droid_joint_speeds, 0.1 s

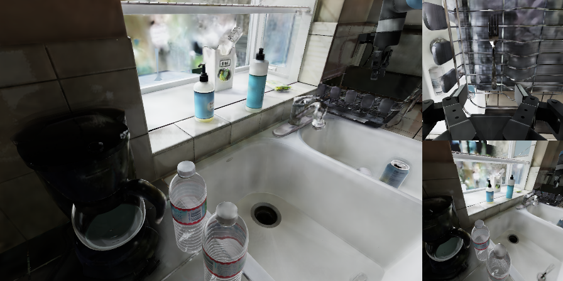R joints -226 -41 41 -81 -95 -46, 616 -480 188, -17 5 -98, 0 -100 -5, 66. Camera 391 557 404, 65 -53 -54, -63 -78 1

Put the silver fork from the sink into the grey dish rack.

[0.00, 0.00, 0.00, 0.00, 0.00, 0.00, 0.00]
